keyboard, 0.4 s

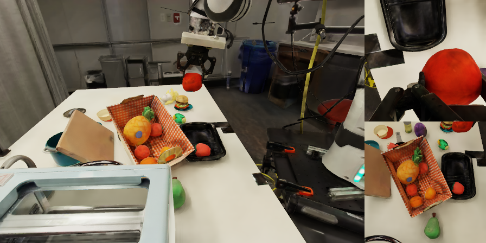R 36 215 725, -16 99 6, -99 -16 5, 69. Camera 434, -1 48 88, 100 2 0

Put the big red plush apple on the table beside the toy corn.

> d18 f2 w53 e2 x39
